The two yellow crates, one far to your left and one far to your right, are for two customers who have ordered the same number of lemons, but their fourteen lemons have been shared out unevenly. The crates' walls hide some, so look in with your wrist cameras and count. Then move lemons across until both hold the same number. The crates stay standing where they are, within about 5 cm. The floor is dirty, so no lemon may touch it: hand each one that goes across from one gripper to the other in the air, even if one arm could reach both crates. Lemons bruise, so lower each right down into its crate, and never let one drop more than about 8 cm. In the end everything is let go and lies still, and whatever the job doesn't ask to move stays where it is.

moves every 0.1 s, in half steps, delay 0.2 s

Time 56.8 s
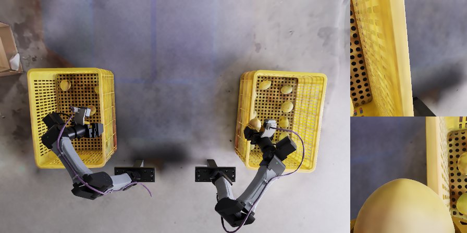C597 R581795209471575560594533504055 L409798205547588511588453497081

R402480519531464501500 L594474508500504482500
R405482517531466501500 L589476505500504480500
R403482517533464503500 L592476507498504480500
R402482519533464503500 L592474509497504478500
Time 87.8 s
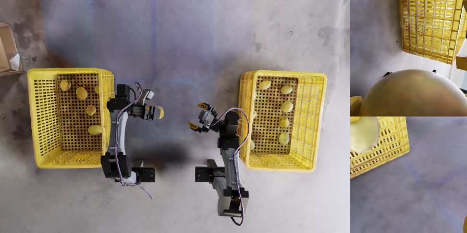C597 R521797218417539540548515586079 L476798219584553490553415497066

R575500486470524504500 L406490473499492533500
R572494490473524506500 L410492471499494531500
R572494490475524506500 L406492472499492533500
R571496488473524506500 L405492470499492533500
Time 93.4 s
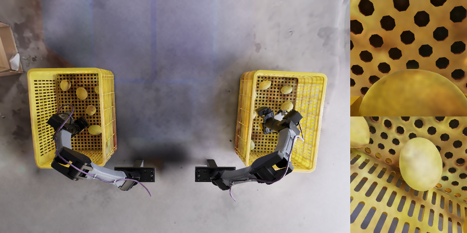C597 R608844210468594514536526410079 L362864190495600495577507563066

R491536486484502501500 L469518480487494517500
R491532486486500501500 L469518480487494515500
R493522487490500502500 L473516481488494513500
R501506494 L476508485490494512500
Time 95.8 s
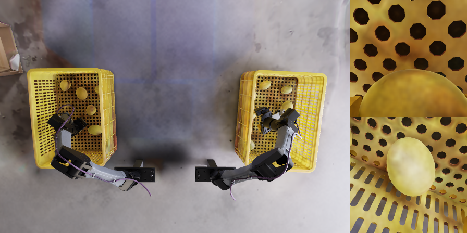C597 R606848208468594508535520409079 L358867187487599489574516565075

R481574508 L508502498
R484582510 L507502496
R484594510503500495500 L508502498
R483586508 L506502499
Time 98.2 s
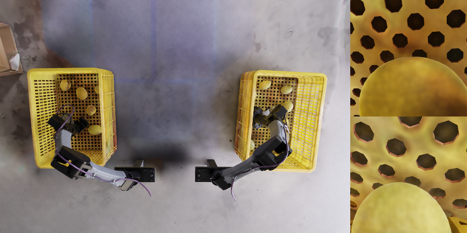C597 R601868208468594507538520410054 L360864185491599487575516565089

R529358510530472496500 L521394522510512481500
R513364503531468499500 L534402523509516476500
R500366500531464503500 L546396523510518471500
R498344502537458502500 L557374528512520469500
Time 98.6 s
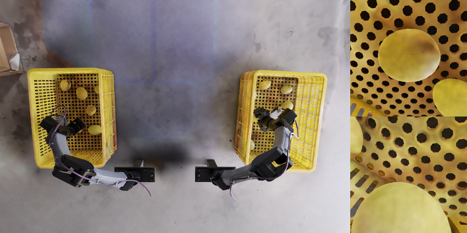C597 R607850211473595516550529418054 L362848188497600492578507563089

R506320509547456498500 L559356536516522470500
R507352513538466498500 L544386531514518479500
R501350516540466495500 L555394527513518477500
R493348514542464497500 L566394522512518473500
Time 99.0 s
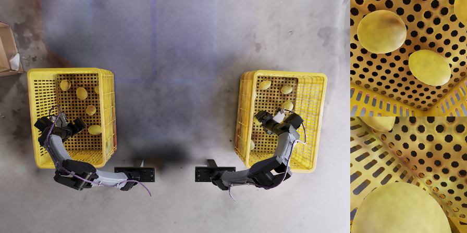C597 R607834210469592524563539433054 L368832192510599497582493556089

R482332512546458496500 L576376528516520472500
R489354515540468495500 L555394527517516482500
R483350516544468494500 L561390526518516482500
R464356514544464496500 L571390525518516480500
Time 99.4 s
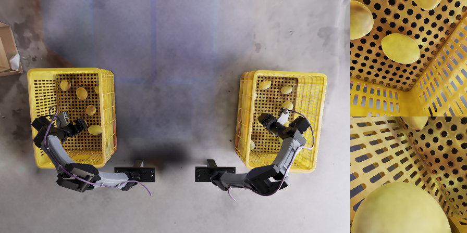C597 R607820212466589531574545450054 L376821195522598500584481550089

R448350514548460496500 L585380531522518477500
R436354516552458495500 L591382533524518478500
R426364518552460495500 L593392531524518480500
R426388518547464498500 L579414524521514483500
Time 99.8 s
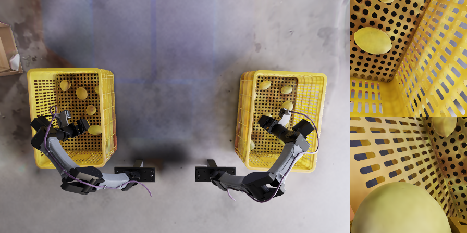C597 R602808213463584539581550468054 L386809198531595505585470543089

R409412514543464501500 L581428525519514484494
R398428512542462503500 L586438526519514484494
R406432510539466502500 L581446523519512484493
R410432518545466498500 L588454520518512482500
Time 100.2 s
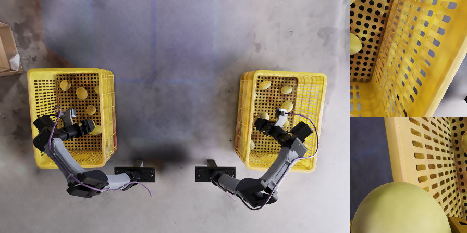C597 R592801214456579544584553489054 L396800202538592510585461535084

R410436520548468496500 L590462519516512480500
R414440521548470496500 L586468520517512482500
R413444525551468497500 L589470523516514480500
R414448527553468497500 L587472524516514480500
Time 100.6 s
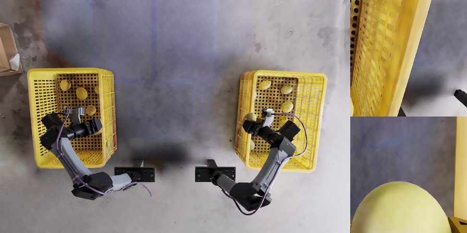C597 R577799214449574544584555506054 L408797205545588512584453527081

R415452525551468497500 L583474525516514480500
R413452525553468499500 L586474526514516479500
R412450528555468498500 L586474528513518477500
R418450528555468498500 L583474525513516477500
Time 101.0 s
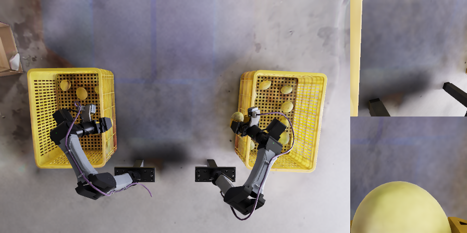C597 R564801215442568544581553524054 L420797208554583510581445520081

R416450527555468500500 L587480522509518476500
R414452529556468502500 L588484520506518472500
R417452524552468503500 L586486518504518472500
R415452525552468503500 L588490518502518471500
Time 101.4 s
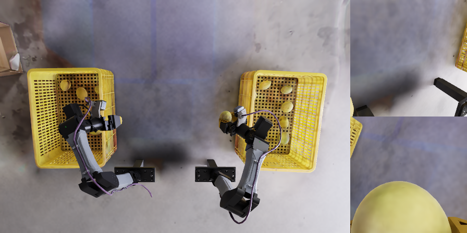C597 R548803216434562543575548545054 L433795212562578508577437508081

R416450527554468504500 L589496515498518472500
R419450524553470507500 L585498514496516472500
R417450524553468507500 L587498514496516474500
R415450525553468509500 L587498514496514474500
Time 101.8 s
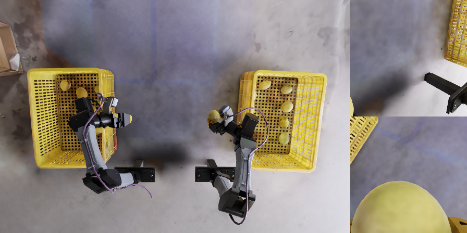C597 R537806216429558540568542560054 L444795215569572502572431501081

R417450524551468509500 L583496515497512476500
R414454521549468510500 L585498516497512476500
R413458523549468510500 L586500518497512478500
R416464520545468511500 L580500519498510480500
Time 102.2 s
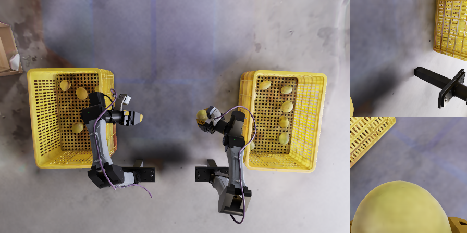C597 R524806217423552537558532575054 L456796216574567494567425496081

R414468519544468513500 L581498523498510480500
R414466519544468513500 L578498528500508480500
R416462516544470513500 L576496530502508481500
R438456516539476512500 L555492527503504485500
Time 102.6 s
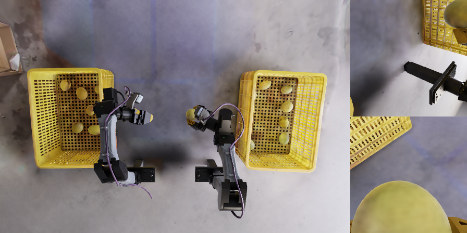C597 R510810217417547530544522587054 L470797216578561485560421492081

R450454517537480512500 L547490527503502485500
R456456516534482513500 L542490526503500487500
R454460512531482512500 L542492526501502487500
R457460509529482512500 L542492522501502487500
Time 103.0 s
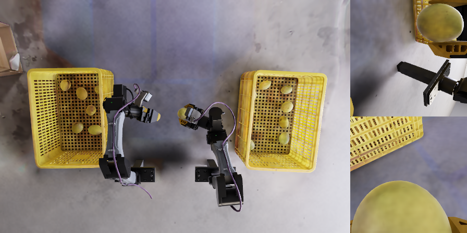C597 R503810218415544528538515591054 L475797217579558483558419491081

R463456510529484510500 L536492523501502487500
R468456513527486510500 L531492520502500489500
R470456513527486510500 L531492520502500489500
R470458513525486511500 L531492518502500489500
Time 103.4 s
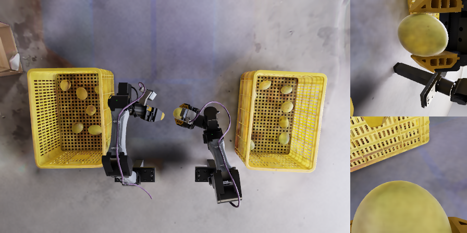C597 R498811218413542525533512594054 L480798218580557480556418489081

R470456515527486510500 L531492520502502489500
R472454514527486510500 L527494521502500489500
R479450517525488511500 L520492518502500489500
R483448518525490511500 L516492515502498491500
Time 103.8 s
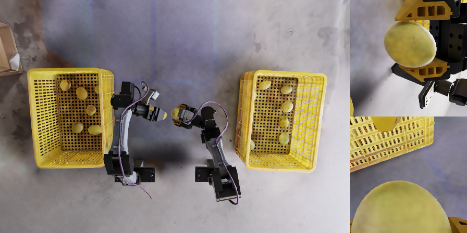C597 R496812217412542523530511595054 L482798219580556479554417488081

R485446518525490511500 L514492515502498491500
R485446518524490509500 L514492515502498491500
R485448518523490509500 L514492515502498491500
R487450517523492509500 L511494512501498494500
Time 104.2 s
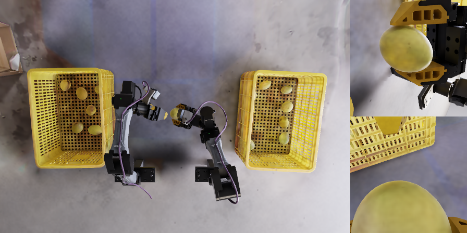C597 R495812217412541523529510595054 L483798219581555479554416489081

R488456513518494508500 L508496508
R493470506513496505500 L505498505
R497478503509498502500
R498484502506498501500
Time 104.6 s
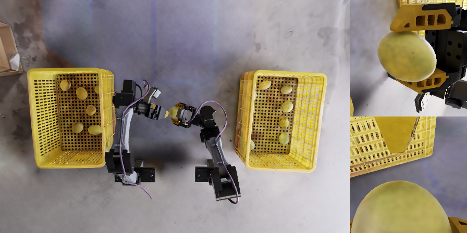C597 R494808219410537523526504596054 L484797221583553480551415489081

R501488504
R500496502
R502504498
R502506498
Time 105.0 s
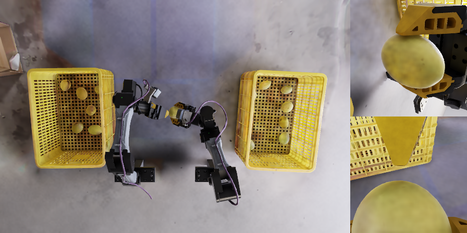C597 R493805220409535523525500597054 L484797221583552480551415489081

R502506498
R502506498
R502506498
R502506498
R502506498
R502506498
R502504498
R502504498
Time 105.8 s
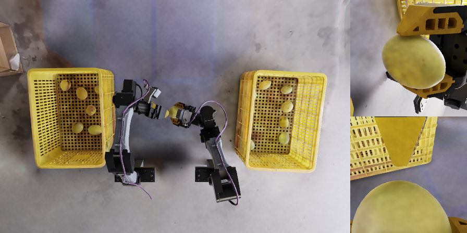C597 R493806220409535523525501597054 L484797221583552480551415489081

hold
hold
hold
L522512499
